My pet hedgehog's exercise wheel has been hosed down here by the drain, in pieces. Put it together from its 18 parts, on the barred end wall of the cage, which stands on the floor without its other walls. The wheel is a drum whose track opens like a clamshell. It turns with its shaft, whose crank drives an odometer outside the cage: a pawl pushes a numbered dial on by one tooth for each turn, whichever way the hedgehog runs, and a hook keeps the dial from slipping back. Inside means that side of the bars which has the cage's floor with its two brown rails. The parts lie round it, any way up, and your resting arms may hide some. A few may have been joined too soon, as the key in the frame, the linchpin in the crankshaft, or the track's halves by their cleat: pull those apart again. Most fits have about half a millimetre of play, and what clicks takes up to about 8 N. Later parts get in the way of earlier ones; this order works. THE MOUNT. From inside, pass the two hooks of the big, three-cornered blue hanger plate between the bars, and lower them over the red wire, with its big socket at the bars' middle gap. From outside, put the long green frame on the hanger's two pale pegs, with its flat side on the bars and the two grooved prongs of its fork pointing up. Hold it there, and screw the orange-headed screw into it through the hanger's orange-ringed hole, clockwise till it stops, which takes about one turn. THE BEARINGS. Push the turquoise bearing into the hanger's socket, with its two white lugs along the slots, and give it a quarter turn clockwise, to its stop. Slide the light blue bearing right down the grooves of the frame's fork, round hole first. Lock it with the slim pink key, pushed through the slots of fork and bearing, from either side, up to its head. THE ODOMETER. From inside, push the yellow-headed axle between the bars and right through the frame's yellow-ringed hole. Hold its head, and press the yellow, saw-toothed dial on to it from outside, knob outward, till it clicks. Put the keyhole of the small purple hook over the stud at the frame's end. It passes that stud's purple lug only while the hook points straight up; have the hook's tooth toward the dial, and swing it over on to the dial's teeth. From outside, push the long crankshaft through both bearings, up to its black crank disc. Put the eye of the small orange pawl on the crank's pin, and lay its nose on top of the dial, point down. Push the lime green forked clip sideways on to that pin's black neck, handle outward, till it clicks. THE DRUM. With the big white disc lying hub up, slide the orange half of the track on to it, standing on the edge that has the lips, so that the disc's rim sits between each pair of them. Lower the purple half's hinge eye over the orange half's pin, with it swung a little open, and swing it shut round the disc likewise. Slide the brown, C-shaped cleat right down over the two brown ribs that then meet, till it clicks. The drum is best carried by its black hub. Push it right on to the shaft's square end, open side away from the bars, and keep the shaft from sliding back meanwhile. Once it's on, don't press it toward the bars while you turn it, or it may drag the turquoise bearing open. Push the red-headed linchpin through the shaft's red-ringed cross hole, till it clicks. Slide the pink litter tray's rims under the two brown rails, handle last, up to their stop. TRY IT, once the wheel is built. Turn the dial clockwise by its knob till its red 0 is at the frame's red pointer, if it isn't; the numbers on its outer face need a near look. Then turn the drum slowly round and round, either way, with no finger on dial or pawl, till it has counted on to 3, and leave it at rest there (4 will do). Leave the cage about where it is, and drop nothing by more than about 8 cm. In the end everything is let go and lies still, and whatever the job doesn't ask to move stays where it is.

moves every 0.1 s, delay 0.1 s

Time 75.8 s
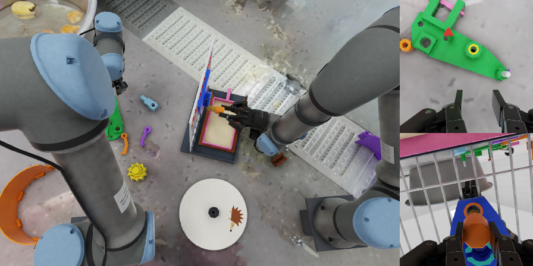C569 R528709351403499523477483404031 L418722370482597482427499568035

L478525483499485500500
L495506495500496500500
hold
hold
hold
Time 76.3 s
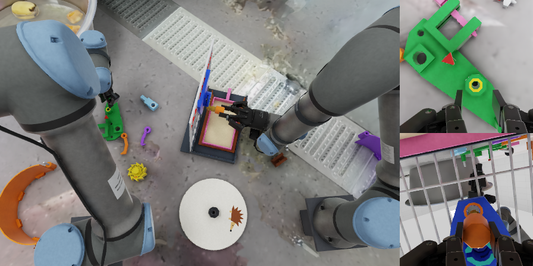C569 R528709351403499523477483404031 L412728365484597479419499558035

hold
L499505500500500500517
L498511498500500500517
L498511498499500500516
L498512496499500500505
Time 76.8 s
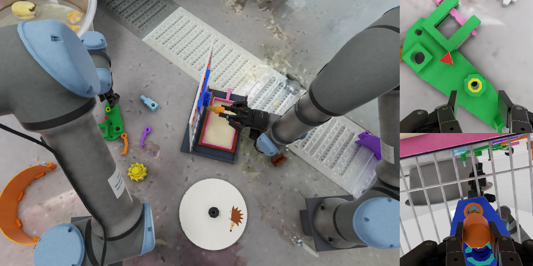C569 R528709351403499523477483404031 L412730365484597479419499558053

L498513497
L498511497
L498509497
L498509497
L498512497
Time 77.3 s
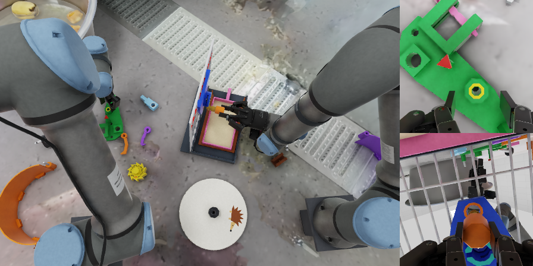C569 R528709351403499523477483404031 L411734364484597479419500559053

L498512497
L498512497
L498511497
L498509497
L499505498
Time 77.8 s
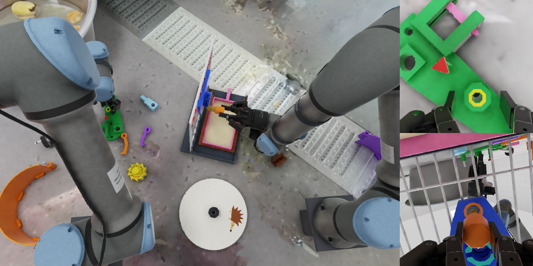C569 R528709351403499523477483404031 L411739363484597479419500559053

L499502499
L500501499500500500460
L500501499500500500460
L500501499500500500460
L500501500500500500464
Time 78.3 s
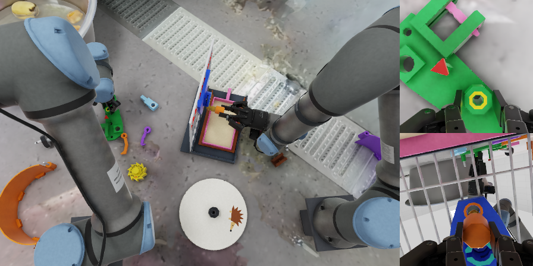C569 R528709351403499523477483404031 L411739363484597479419500559031

L500500500500500500470
L500500500500500500470
L500500500500500500470
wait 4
L500495500
L500490500
L500486500
L500485500
